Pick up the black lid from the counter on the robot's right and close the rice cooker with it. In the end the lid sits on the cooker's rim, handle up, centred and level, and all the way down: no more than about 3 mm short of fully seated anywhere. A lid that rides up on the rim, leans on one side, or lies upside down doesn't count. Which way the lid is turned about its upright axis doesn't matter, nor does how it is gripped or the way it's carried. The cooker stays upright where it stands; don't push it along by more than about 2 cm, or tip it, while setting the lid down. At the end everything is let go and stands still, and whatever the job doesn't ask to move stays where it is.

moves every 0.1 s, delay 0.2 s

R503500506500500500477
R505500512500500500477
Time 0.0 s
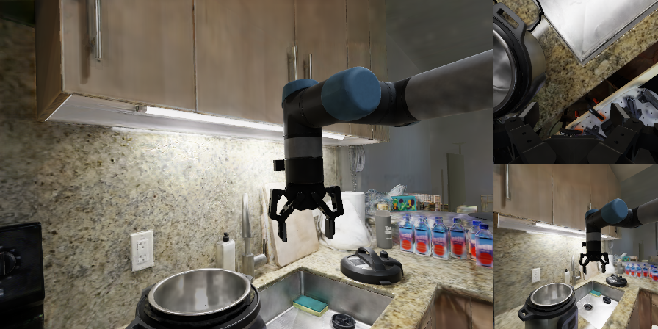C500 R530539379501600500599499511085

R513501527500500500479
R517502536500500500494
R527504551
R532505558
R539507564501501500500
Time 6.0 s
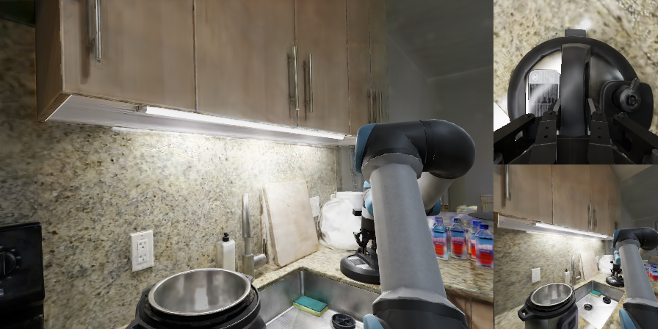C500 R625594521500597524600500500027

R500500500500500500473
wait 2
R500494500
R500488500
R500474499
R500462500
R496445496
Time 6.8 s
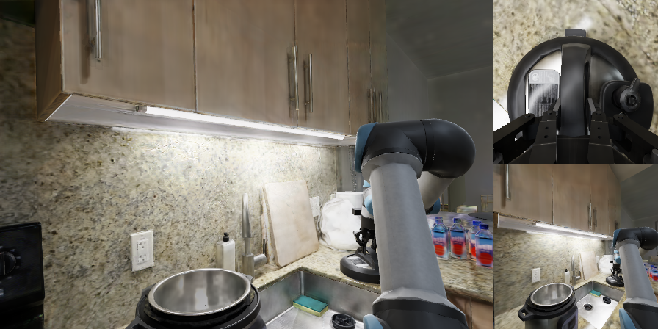C500 R625592520500597523600500500027

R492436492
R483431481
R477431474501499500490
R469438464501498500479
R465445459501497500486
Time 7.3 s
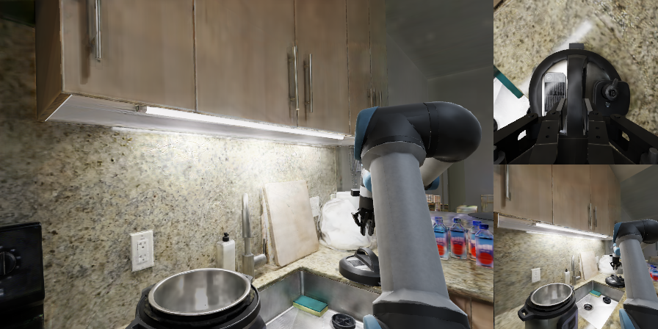C500 R620567514500597523600500500014

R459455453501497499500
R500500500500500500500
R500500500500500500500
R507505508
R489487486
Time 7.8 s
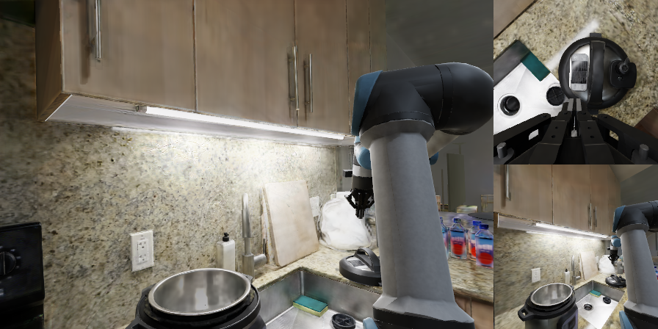C500 R614556506499597523600500502001

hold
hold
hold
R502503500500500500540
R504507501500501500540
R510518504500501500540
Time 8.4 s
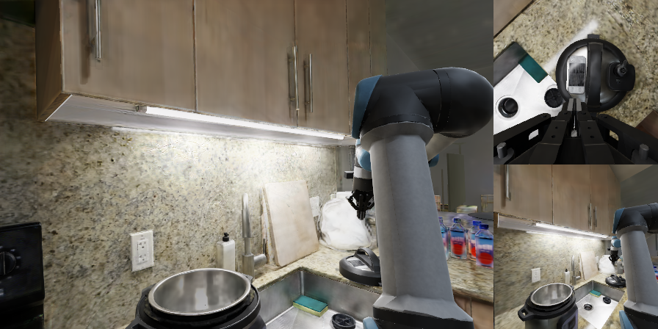C500 R611553503499597524600500503003

R515526506500502500540
R520536508500502500535
R522540508500502500523
R520538508500502500512
R517532506
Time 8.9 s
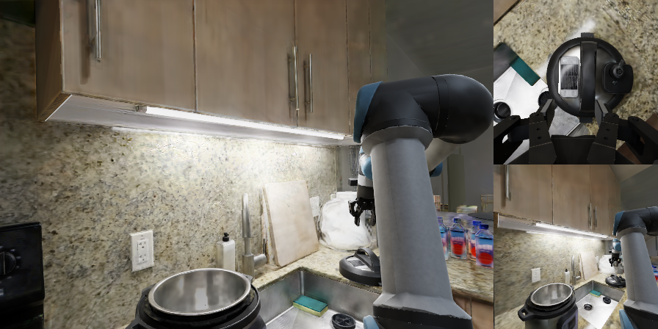C500 R617564506500597524600500500061

R511522504
R508517503499501500500
R504509501
R503505501
R501502500
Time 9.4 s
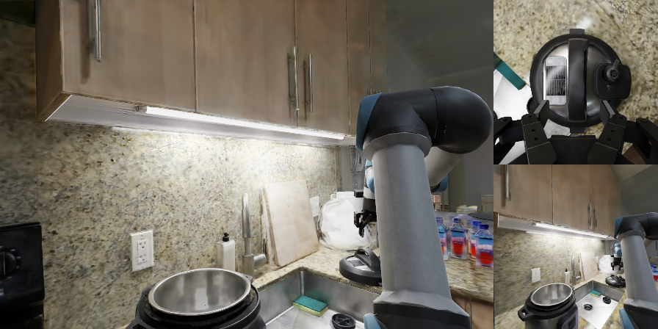C500 R622574508500597524600500499061

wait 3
R500505503
R500510507
R501519514
R501526519
R500529520
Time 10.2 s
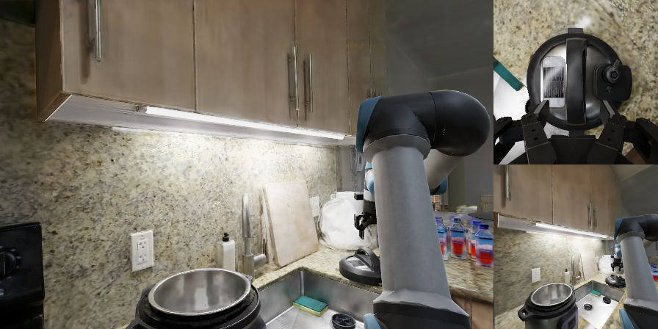C500 R623577510500597523600500499061

R499528517
R499524512501499500500
R499522509
R499518506
R499516504
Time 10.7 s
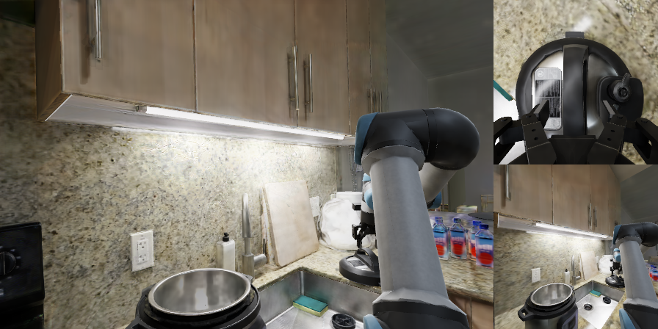C500 R623589516500597524600500499061

R499511503
R499508502
R499504501
R499502501
hold
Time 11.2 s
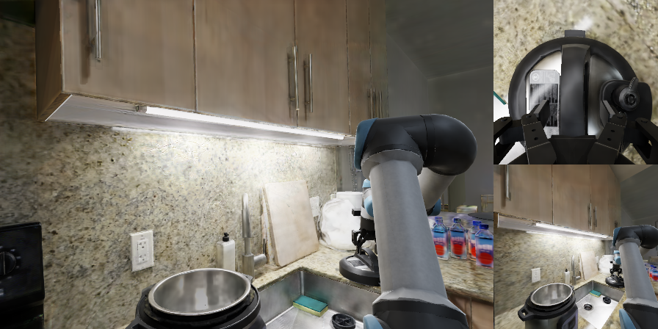C500 R623593517500597524600500499061

hold
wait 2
R499500501500500500460
R499499501500500500460
R500499500500500500460
R500500500500500500460
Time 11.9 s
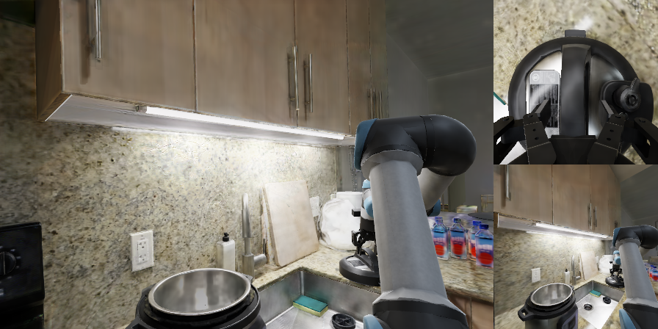C500 R623594518500597524600500499044

R500500500500500500470
R500500500499500500473
R500500499499500500473
R500500500500500500473
hold
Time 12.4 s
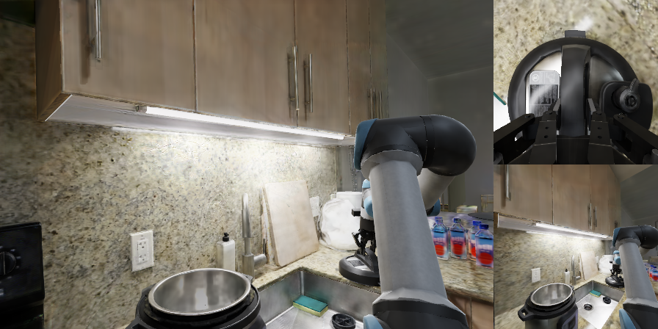C500 R623594518500597524600500499027

hold
hold
R500494499
R500488499
R500474499
R500463500
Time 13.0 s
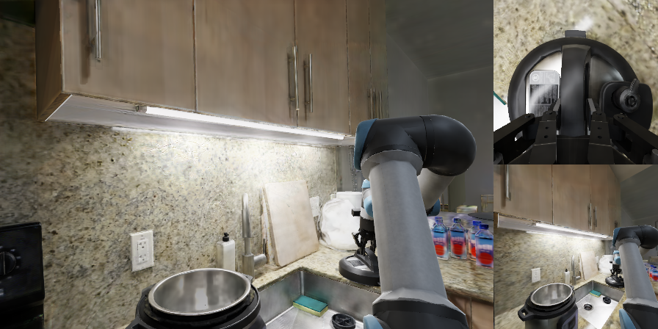C500 R622593517500597523600500499027

R497446497
R493438493
R484430484501499499490
R478430476
R470435467501498499490
